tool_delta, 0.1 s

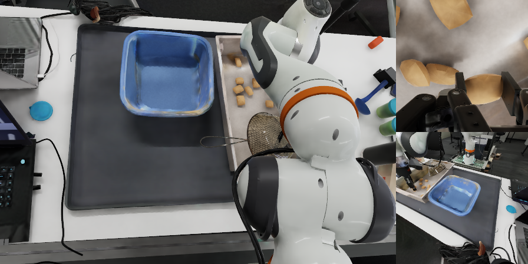R 350 795 460, 1 99 11, -89 -4 46, 36. Camera 855, 15 96 24, 99 -16 0

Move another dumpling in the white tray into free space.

R491512499500494473499
